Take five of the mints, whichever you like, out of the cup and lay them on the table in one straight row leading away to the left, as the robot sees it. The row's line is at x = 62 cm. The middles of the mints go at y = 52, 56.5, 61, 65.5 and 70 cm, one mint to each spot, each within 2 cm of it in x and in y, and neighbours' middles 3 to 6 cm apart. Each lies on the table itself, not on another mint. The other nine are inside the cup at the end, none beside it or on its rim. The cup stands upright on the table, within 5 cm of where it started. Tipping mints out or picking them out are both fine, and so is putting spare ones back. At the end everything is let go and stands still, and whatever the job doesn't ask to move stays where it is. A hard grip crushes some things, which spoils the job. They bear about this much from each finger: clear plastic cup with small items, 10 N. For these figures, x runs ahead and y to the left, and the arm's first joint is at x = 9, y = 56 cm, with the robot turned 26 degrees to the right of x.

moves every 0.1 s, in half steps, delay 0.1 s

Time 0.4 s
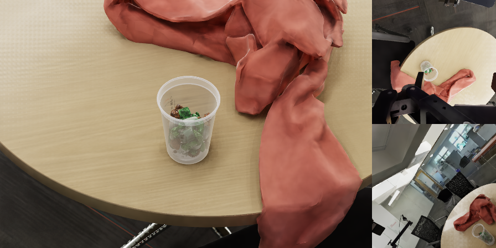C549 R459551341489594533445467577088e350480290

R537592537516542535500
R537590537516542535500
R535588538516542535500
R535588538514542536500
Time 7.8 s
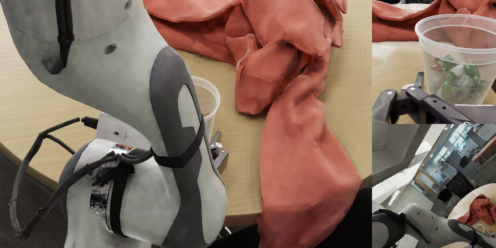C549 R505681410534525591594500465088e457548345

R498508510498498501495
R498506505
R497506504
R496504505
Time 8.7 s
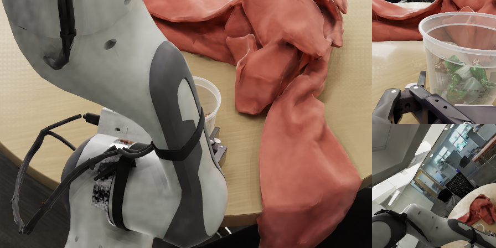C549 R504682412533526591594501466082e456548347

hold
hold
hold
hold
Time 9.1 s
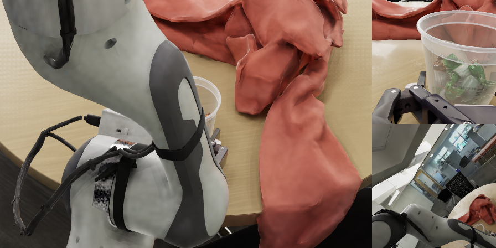C549 R505682411533526591594500466082e456548347

hold
R498480501
R498464501
R498450501
R497438499
R493432499
R490428498
R487426497
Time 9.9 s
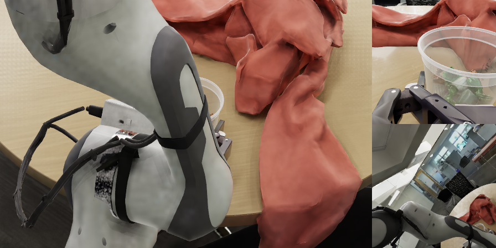C549 R506676412533525591594500465082e456543347

R487424496
R470428520494496488500
R455434543487492475500
R455448543487492475500
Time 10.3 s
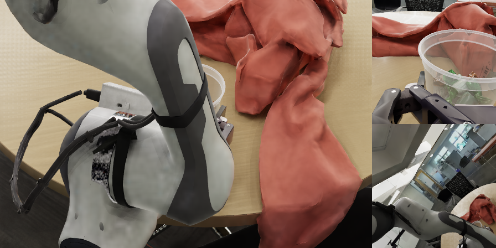C549 R505669414533524591594496466082e455537348

R448458556484492468500
R446462561482492460500
R456468545484494465500
R452474551484492463500
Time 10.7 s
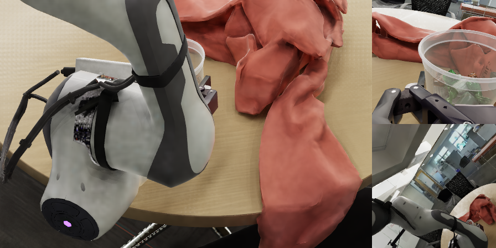C549 R499666424534525591594480471082e451533353

R452476556483492459500
R461478542484494465500
R457484551484492463500
R453490558481492458500
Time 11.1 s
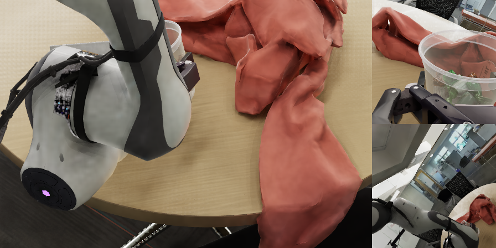C549 R493665432534525590590464476082e448532359

R462490544484494465500
R458496553484492463500
R456502559483492459500
R466502544484494465500e498504505
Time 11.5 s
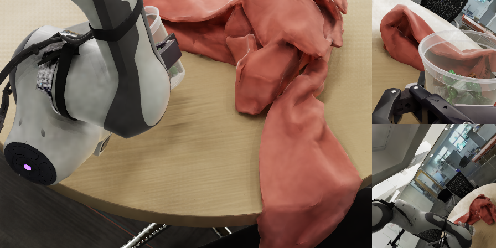C549 R487665441535525590583447482082e445532364

R464508552484492463500e500512504
R470510551484492463500
R478510549486494464500
R481512546488496468500
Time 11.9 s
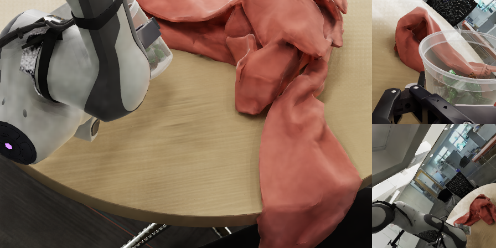C549 R481666448536526590575434489082e443533367

R482512543487496471500e509522495
R484510540489496474500e514522488
R490506532491496478500
R500504522493498481500
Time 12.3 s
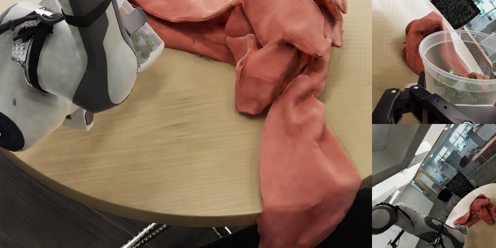C549 R476668454536526590567426494082e442536368

R503502519494500483500
R500502518494500483500e526516471
R500500518494500485500e530516467
R504502512489496474500
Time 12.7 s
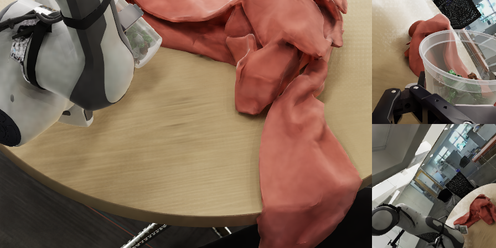C549 R475669457537526589563422497082e443538368

R510504506485492463500
R509502504488492468500e517512480
R505500506491494478500e516510483
R505496504494496485500
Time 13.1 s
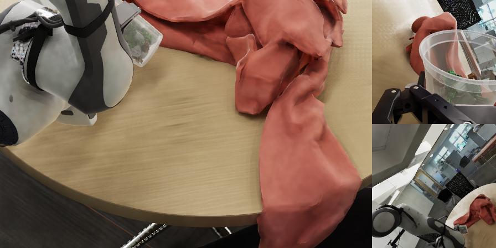C549 R476670457538526589553415502082e444539366

R505494504497496490500
R505492504498498492500
R503492505498498492500
R503494505499498494500
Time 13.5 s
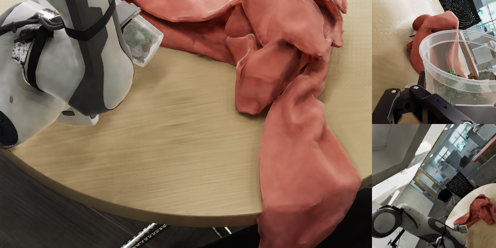C549 R476670457538526589551414503082e445540366

R501496502
hold
hold
hold
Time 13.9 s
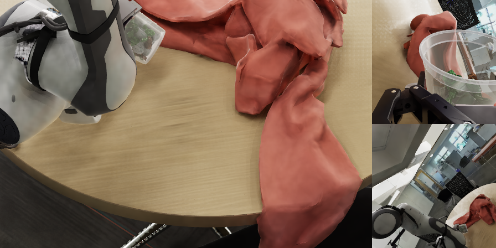C549 R476670457538526589550413504082e446540364

hold
hold
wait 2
R500500500484490465500
R500500500468480429500
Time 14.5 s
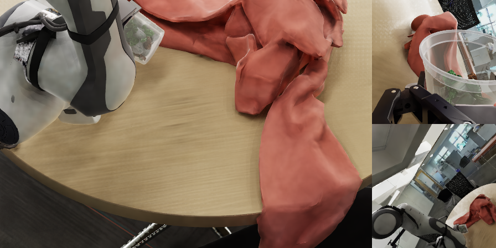C549 R476670457538526589546412506082e446540365

R500500500458472405500
R502494504454470393500e467486537
R503486505465478414500e481486521
R508482503477486438500
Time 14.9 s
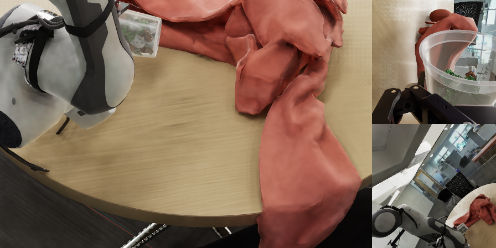C549 R474672458536527589499405530083e443540368

R513482495488494463500
R512484494493498477500e511490483
R511484495495500487500e511490483
R510484493498502492500
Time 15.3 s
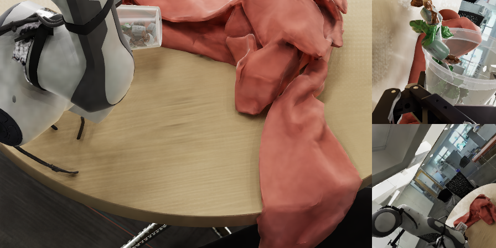C549 R475671459537527589483408535083e443540368

R505488493
R501492493
R497492495517512541500
R495494496536524583500
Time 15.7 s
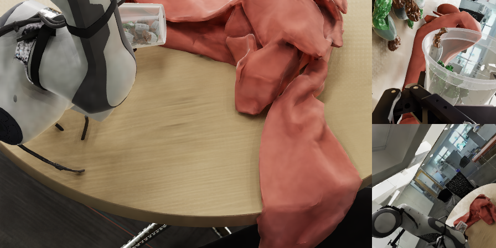C549 R476670458538526588485407534083e445540365

R499494494549532612500
R504498491554536623500e557532414
R504504491539526590500e544530432
R503508492526516554500
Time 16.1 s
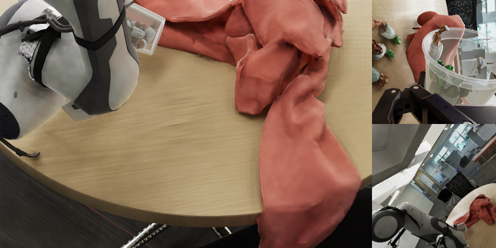C549 R476668458537527589539408511083e450541358

R500510496515510528500
R492512502506504517500
R490508507506502512500
R495506507505502509500
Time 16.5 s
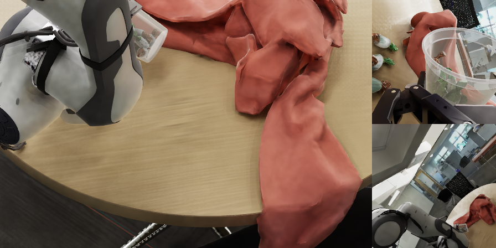C549 R476669457538526589547412505083e453543353

R497506504504500507500
R499506503
R502506504
R504504503
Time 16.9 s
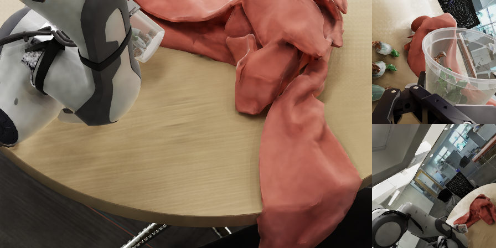C549 R476669457538526589550414504083e453544354

R503504501
hold
hold
hold
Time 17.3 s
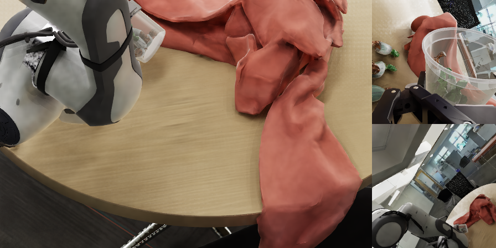C549 R476670458538526589550414504083e453544354

hold
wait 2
R477496489
R458494483
R443492477
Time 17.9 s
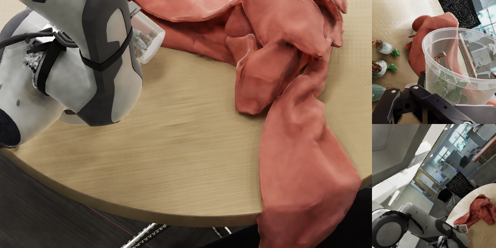C549 R475670457537526589551414504083e453544354

R453488479
R460484478e514492470
R467480479499504494500e517492467
R469478480499504494500
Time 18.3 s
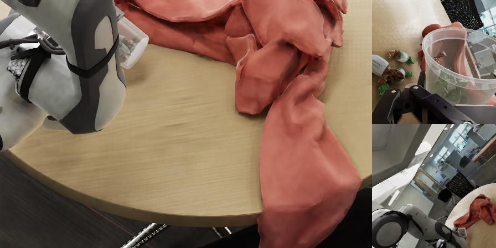C549 R467671455535527590552415505083e453544354

R473478478499504494500
R476478479499504494500
R479478481499504494500e517500460
R480476483502504495500e518500457
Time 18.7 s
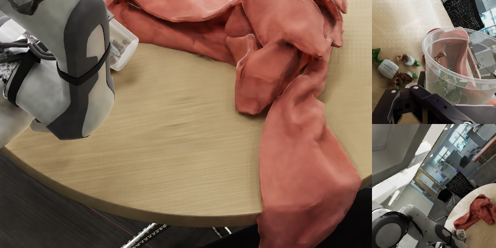C549 R464671454535527590552415506083e454544352

R482476482502506495500
R485480483502504495500
R486482487501504493500
R491482491501504493500
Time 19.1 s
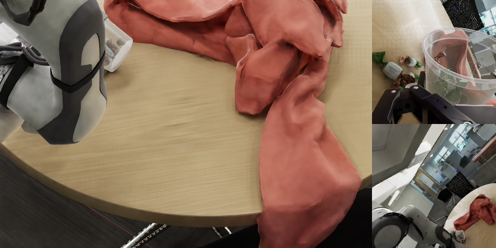C549 R462670452536527589552415505083e455544350

R495482494501504493500e512504471
R497482495502504495500e512504471
R497484495500504496500
R498488492
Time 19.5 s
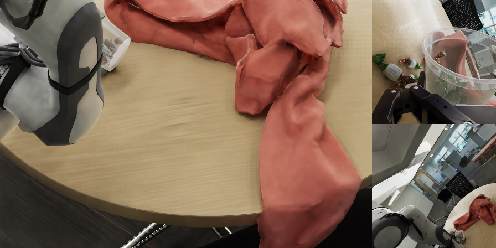C549 R461669452537527589551414505083e456544348

R499492494
R498496496
hold
hold
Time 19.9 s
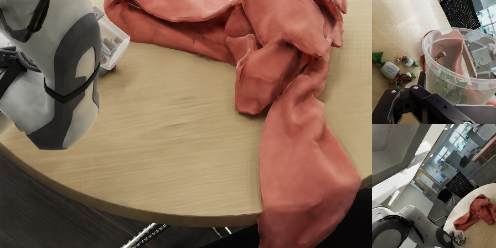C549 R461668451538526589550414504083e457545346

hold
hold
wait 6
R514492497505504513500
R528482493510508529500
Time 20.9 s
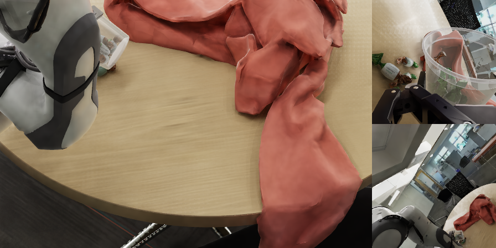C549 R461668452538526589550414504083e457544345

R543476487515514542500
R554472483517514550500
R562476480518514552500
R563480479518514553500
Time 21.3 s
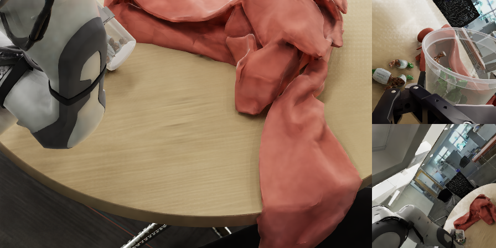C549 R467666450540527588566426493083e458544341

R562488480520514553500
R558494482520512553500
R554500483520512553500
R555506485520514553500
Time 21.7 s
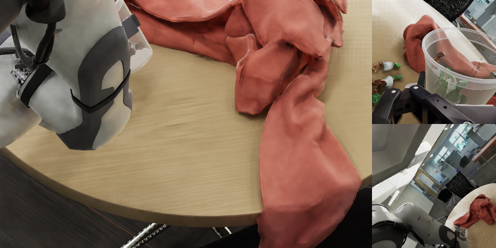C549 R476664447540528587581445481083e460544334

R555512485520516553500
R555516485521516554500
R554526486521516554500
R552532487521518554500
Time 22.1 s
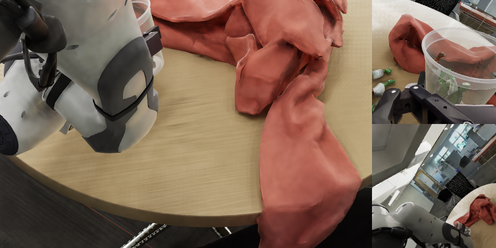C549 R484666444540530587590471469083e461546329

R545548491518514545500
R535558493514512536500
R524550499510508524500
R516548501506504517500
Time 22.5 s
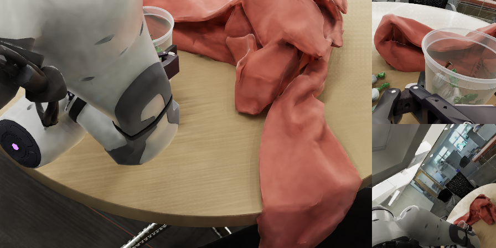C549 R489671442540531586592486462083e462551327

R510546502504502512500e497536515
R509536500502500508500e497522520
R509530500501500506500
R508522503
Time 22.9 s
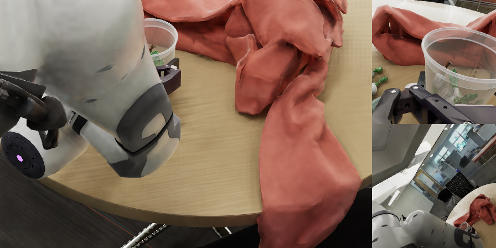C549 R489676442541531586591488461083e461556328

R508520507513498507500
R508524507520498508500
R508526503520498508500e494532519
R509528504522500509500e491536522
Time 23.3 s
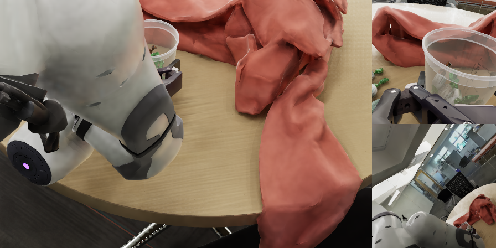C549 R489677443540526588592492461083e461559329

R507526510525498510500
R507518514522498509500
R509518513515498508500
R511516512508498507500e490512534
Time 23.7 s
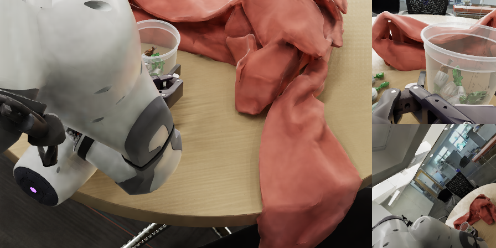C549 R490680444539519590592498460083e460563331

R511514508505498504500e494502532
R508510507
R508506503
R509504500
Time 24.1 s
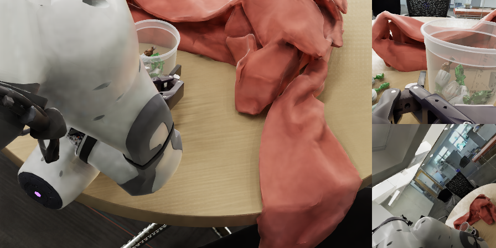C549 R490681446539517591592498461083e459564333

R511504495
R509504495
R505504497
R504504498
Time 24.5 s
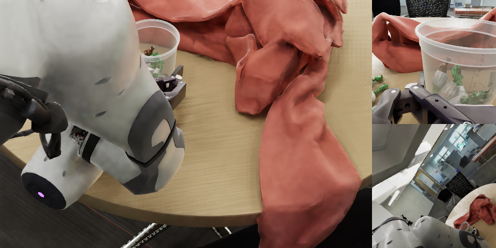C549 R491681446538517591592501461083e459564334

hold
hold
hold
hold
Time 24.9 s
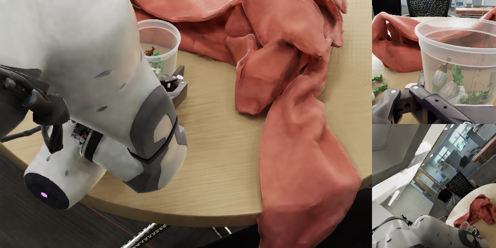C549 R491681446538518591592501461083e459563335

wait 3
R499492498
R499482498
R499468498
R497454499
R495438498e507438496
R490428498e508428494
R486424498496496484500
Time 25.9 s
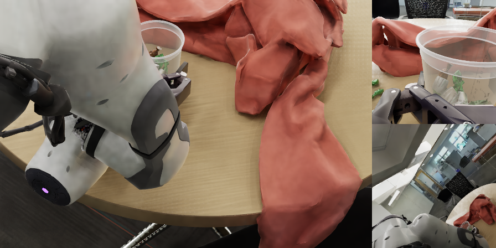C549 R493676446539517590592500460083e460559335

R483428497493492470500
R482432496491492455500
R480436497488490450500
R479450499472488420500
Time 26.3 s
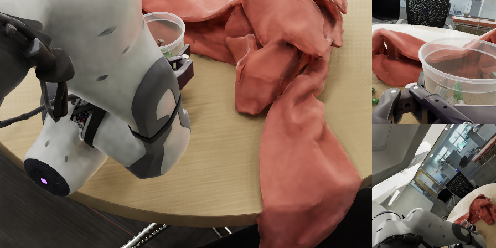C549 R493669445539513591591483463083e460554336

R479462499456484392500
R479472502445482375500
R478476505441480366500
R479478506451482390500
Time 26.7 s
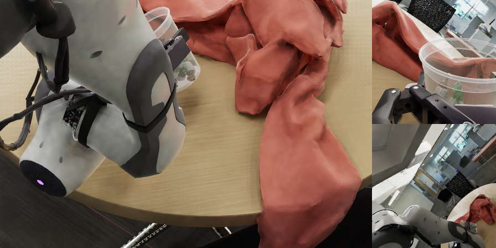C549 R493667445540512591566428480083e459550341

R479480504462486416500
R480482501476492449500
R481484498486496473500e494472514
R482486496493498486500e496478506
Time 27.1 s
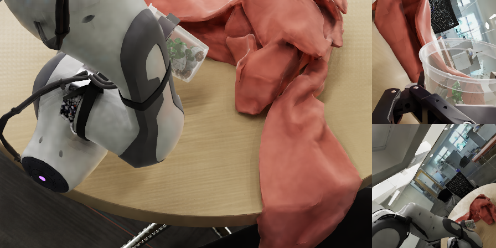C549 R493666446540512591539408495083e457547346

R479488495496498493500
R479488498495498496500
R479488498
R483488497
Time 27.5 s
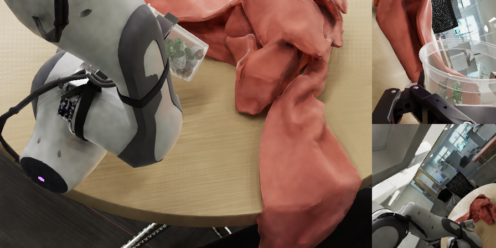C549 R492665445539512591537407497083e456545347

R488490499
R494492501
R497496504
hold
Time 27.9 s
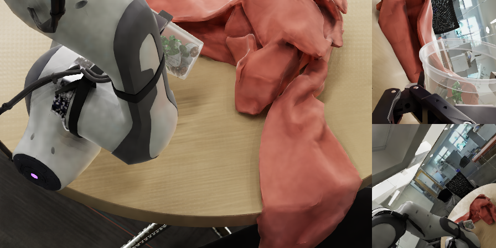C549 R490664445539513591536407498083e456543347

hold
R503504501
R504504498
R504504498
R504504498
R504504498
R502504499
R502504499
